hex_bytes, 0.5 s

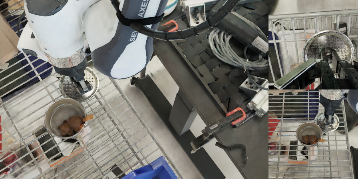R -136 786 321, -1 100 0, 50 0 -87, 16. Camera 807, 0 93 36, 100 0 0

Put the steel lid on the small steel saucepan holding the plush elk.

6859526728007FF7F9FFF
